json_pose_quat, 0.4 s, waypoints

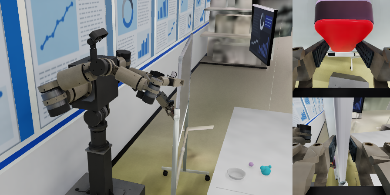R 532 -12 506, 12 96 -27, 99 -13 -2, 21. L 481 138 220, 59 8 -80, 14 -99 0, 50. Camera 935 -1682 1036, -32 88 -34, 94 34 0
{"right": {"position": [0.532, -0.012, 0.506], "rotation": [0.404, -0.604, -0.519, -0.450], "gripper": 0.021}, "left": {"position": [0.481, 0.138, 0.220], "rotation": [0.022, -0.946, -0.067, -0.316], "gripper": 0.050}}

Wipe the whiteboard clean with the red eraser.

{"right": {"gripper": 0.015}, "left": {"position": [0.484, 0.116, 0.222], "rotation": [0.022, -0.946, -0.066, -0.316], "gripper": 0.045}}
